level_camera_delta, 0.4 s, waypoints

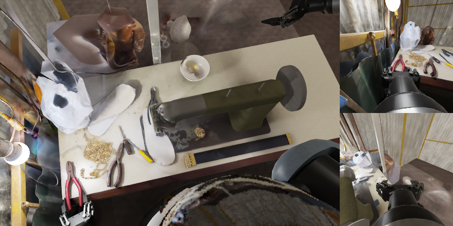R 309 642 598, -71 59 38, 45 -3 89, 103. L -325 910 45, -40 45 80, 90 1 45, 61. Camera 927, 0 93 36, 100 0 0

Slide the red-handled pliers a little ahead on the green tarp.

L498504514500497500482
